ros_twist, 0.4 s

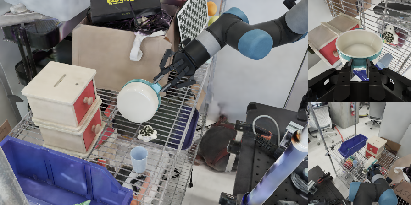R 604 -104 174, 56 66 -50, -72 9 -69, 24. Camera 370 570 741, 27 -69 -67, -93 -36 0

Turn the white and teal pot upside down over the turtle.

twist: {linear: {x: 0.042, y: 0.090, z: -0.034}, angular: {x: 0.89, y: 1.09, z: -0.80}}
gripper: {position: 0.000}
